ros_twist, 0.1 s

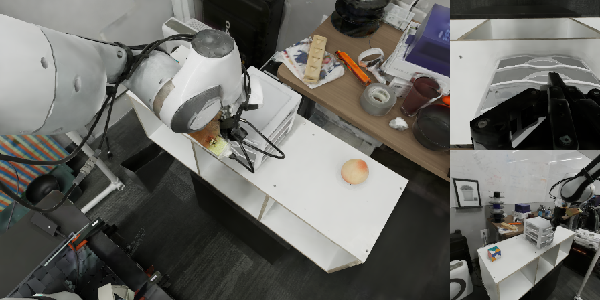R 587 -4 157, 8 0 -100, -2 100 0, 1. Camera 295 -266 848, 34 31 -89, 66 -75 -1

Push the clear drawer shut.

twist: {linear: {x: -0.005, y: -0.003, z: 0.001}, angular: {x: 0.00, y: 0.00, z: 0.00}}
gripper: {position: 0.000}
